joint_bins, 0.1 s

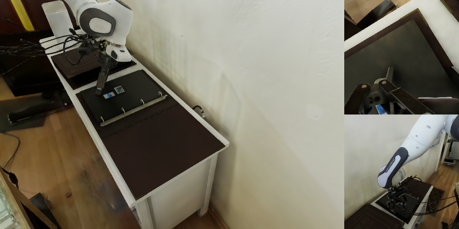R joints 35 59 -24 -98 45 121 25, 493 154 17, -43 16 -89, 63 75 -17, 80. Camera 182 -589 570, 50 52 -69, 70 -72 -3

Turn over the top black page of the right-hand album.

128 127 128 127 128 128 128 230
